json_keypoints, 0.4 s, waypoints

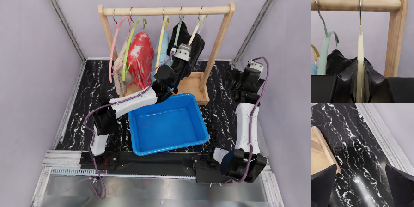R 323 -418 271, 77 -39 -50, -46 -89 0, 88. L 391 -138 465, 81 -36 46, -40 -92 -2, 11. Camera -194 -18 972, 50 3 -87, 3 -100 -1
{"right": {"points": [230.3, -371.2, 331.7, 347.2, -370.6, 271.3, 297.9, -466.4, 271.0]}, "left": {"points": [293.4, -94.6, 410.2, 384.6, -152.5, 464.7, 397.0, -124.0, 465.4]}}

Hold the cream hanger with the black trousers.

{"right": {"points": [230.4, -371.2, 331.8, 347.3, -370.6, 271.5, 297.9, -466.5, 271.2]}, "left": {"points": [291.4, -94.3, 417.3, 383.3, -146.4, 475.2, 391.3, -128.1, 475.5]}}
